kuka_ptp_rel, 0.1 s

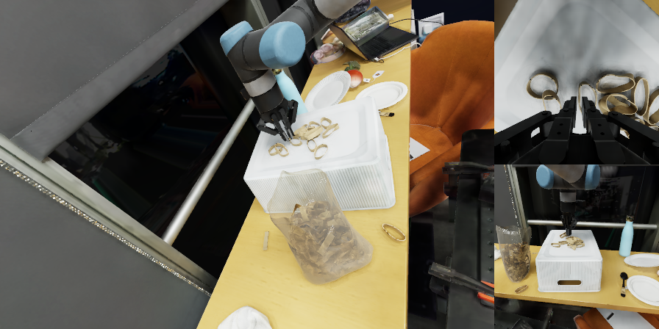R joints -195 -57 76 -108 -90 20, 707 -54 196, -1 1 -100, -58 -82 0, 9. Camera 303 371 583, 69 -44 -57, -72 -51 -48

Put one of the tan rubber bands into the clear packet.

PTP_REL {A1 0.00, A2 0.09, A3 0.15, A4 -0.25, A5 0.00, A6 0.00}
